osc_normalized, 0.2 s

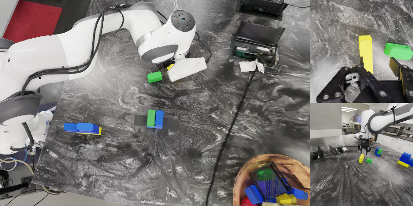R 633 113 89, -1 3 -100, -98 -19 1, 56. Camera 496 -231 961, 4 22 -97, 98 -20 0

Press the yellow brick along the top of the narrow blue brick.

[0.004, 0.002, -0.037, -0.008, -0.002, -0.003, -0.27]
